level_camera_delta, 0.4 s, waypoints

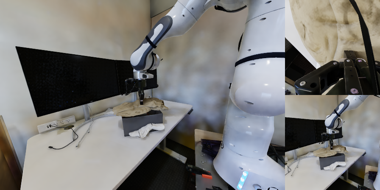R -16 202 633, 0 100 -1, -16 1 99, 3. Camera 407, -1 22 97, 100 4 0

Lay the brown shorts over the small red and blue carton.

R500520501500499500497
